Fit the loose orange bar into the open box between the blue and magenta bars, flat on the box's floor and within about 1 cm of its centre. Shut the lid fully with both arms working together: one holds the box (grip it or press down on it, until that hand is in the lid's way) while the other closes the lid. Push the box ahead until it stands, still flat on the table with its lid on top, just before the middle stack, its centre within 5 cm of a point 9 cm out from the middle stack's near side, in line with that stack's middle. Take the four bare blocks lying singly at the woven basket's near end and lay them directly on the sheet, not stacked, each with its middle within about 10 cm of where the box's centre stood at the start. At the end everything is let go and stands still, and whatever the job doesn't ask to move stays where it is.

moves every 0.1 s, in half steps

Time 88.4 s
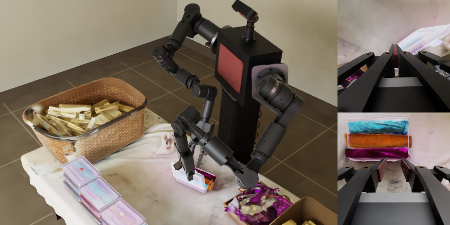C534 R531818604480593469416499554037e500731696 L524801563516595526458483589000e573752512

L514496524499492497500
L516498525499494497500
L517498523498494499500
L517496523498494499500
Re494488498 L513498522501494498500
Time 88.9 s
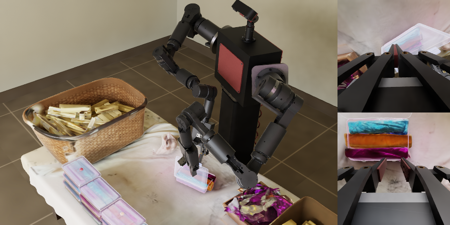C534 R531818604480593469416499553037e500731696 L528800569516595525452485586000e573753514

Re493486495 L513504522501494498500
L515508523499494497500
L515508523499494497500
L515508523499494497500
L515510523498492499500
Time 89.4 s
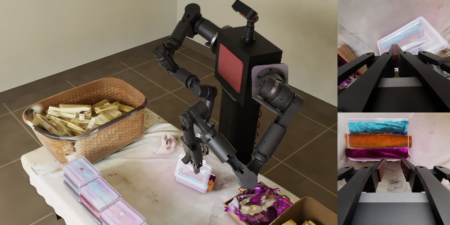C534 R531818604479593469416499553037e500729696 L532801574517595526446488583000e574756516

L514510524498492499500
L514510524499494497500
L513508522499494497500
L513514517499494497500
Re495488496 L513518517499492497500
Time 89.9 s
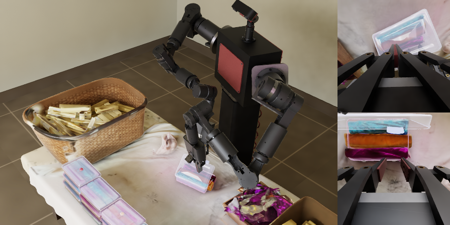C534 R530818604480593469416499553037e500729696 L536805580517595525439490578000e576759519

Re495486496 L513520517499490497500
L513520517499492497500
L511520517499490497500
L511520517499490497500
L508514512
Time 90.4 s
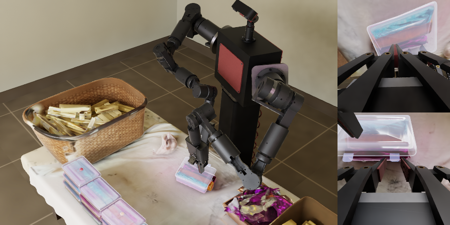C534 R530818604479593469415499553037e499728695 L538809584517595525432492573000e579762521

R504494506 L507514509499494497500
R507486511 L507518509497488497500e511516517
R504486518 L507524511499490497500e515518518
R502488522 L507526511499492497500
R502488522 L507524509499492497500
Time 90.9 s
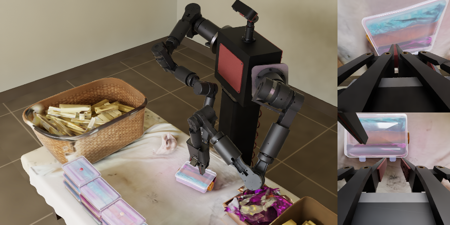C534 R532816608480593469416500554037e497727696 L540815587516595525426495567000e582765524

R502492511e489488500 L506514507
R495492509e487484501 L503506503
R490490511
R490490511
R487488512 L503490503499496497500
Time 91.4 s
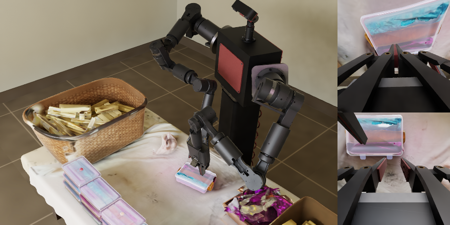C534 R530814611480593469415499553037e493725697 L540815587516595525424495565000e583766525

R484484515 L503480503499492497500
R482482515 L507480511499492497500
R481482512 L509482516499490497500
R479482511 L511484521499490497500e493512525
R479484511 L510484519499490497500e492514527
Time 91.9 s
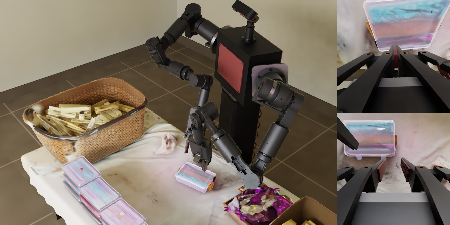C534 R525809615480593469416499553037e488723700 L543811591517595526418499557000e581767528

R487490506 L506490513
R495498502 L500498504
R500500500
hold
R493492506498502499500 L498504510500500500540
R486486510 L498510523500498500540
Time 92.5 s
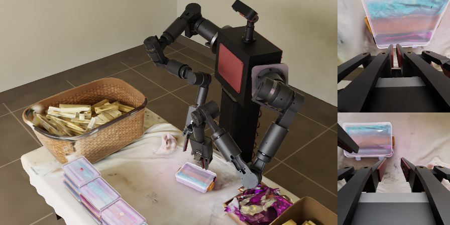C534 R524808616480593469416500554037e486722701 L543811593517595526417499556017e581768530

R483486511 L497512526498498499540
R483486511500502500500 L497512526498498499530
R488490508 L498508518500500500517
R486488508500502500500 L498508516500500500509
R484486509500504500500 L498512523
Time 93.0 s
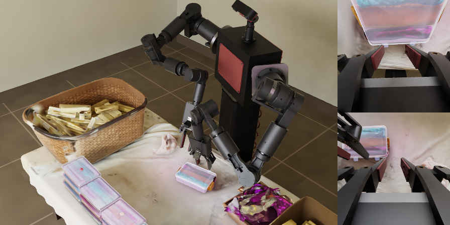C534 R520804618479593469417500556037e482721703 L542814599517595525417500555054e579770534

R483484511 L499512527501498498500
R483484511501502498500 L497512526e500512528
R487490506 L498508518e502510524
R487490506 L503514510
R488488510500502500500 L502524505
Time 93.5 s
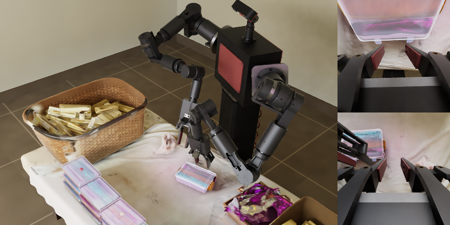C534 R517801621480593469418501557037e479719705 L542816604517595526416500554054e579772538

R486486510 L504528506
R486486508498502499500 L505526504
R486488510 L497514490
R486488510500502500500 L489504479
R484486509 L486502476
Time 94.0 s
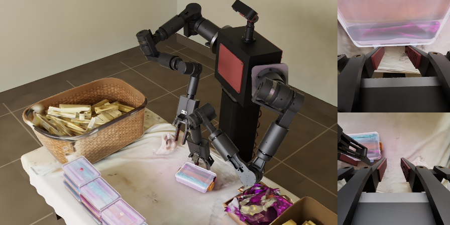C534 R513798623479593469419501558037e475717708 L541821602517595526416500555054e582772537

R484486509500504500500 L486502476
R484486509 L486500476497502501500e498500499
R486486510 L486500476e496500499
R486488510499502497500 L485500477
R486488510 L484500475500502500500
